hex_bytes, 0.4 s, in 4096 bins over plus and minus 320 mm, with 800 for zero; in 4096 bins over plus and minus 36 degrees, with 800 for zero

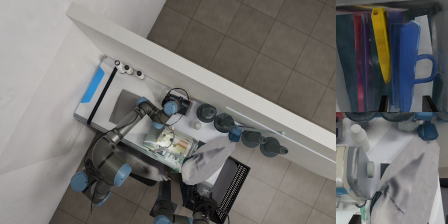R 191 1041 -376, 23 88 42, 88 -1 -47, 88. L 85 1401 116, 23 96 16, 42 -25 87, 38. Camera 1615, 0 100 4, 100 0 0

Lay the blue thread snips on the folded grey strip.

8008008008008008000008028038187FD8087DFFFF
